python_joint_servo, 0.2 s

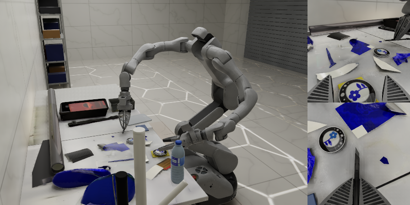R joints 38 -10 -108 -60 73 -50 25, 596 59 49, 13 30 -95, 91 -40 -1, 9. L joints 83 39 -28 -88 -29 -2 -55, 453 399 63, 76 -53 -38, -57 -82 0, 99. Camera 976 1689 831, -32 -88 -34, -94 34 0
right.servo_j([0.661, -0.176, -1.891, -1.055, 1.269, -0.876, 0.440])
right.gripper.move(0.009)
left.servo_j([1.441, 0.681, -0.483, -1.544, -0.512, -0.036, -0.964])
left.gripper.move(0.099)

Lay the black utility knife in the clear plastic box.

right.servo_j([0.699, -0.271, -1.858, -1.174, 1.330, -0.939, 0.362])
right.gripper.move(0.006)
left.gripper.move(0.101)
